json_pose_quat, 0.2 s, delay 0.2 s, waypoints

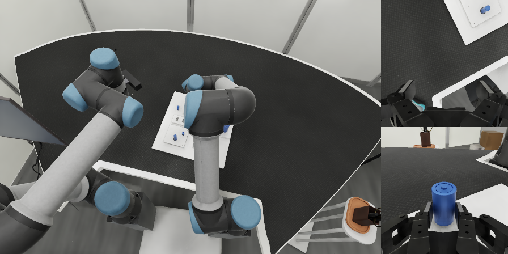R 444 -179 52, -62 -71 -34, -76 66 0, 31. L 326 259 295, -3 2 -100, -64 -77 0, 85. Camera -124 -36 1061, 47 2 -88, 9 -100 2
{"right": {"position": [0.444, -0.179, 0.052], "rotation": [0.521, 0.341, -0.746, 0.237], "gripper": 0.031}, "left": {"position": [0.326, 0.259, 0.295], "rotation": [0.005, -0.940, 0.340, 0.017], "gripper": 0.085}}

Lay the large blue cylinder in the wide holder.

{"right": {"position": [0.419, -0.146, 0.082], "rotation": [0.360, 0.238, -0.882, 0.191], "gripper": 0.000}}
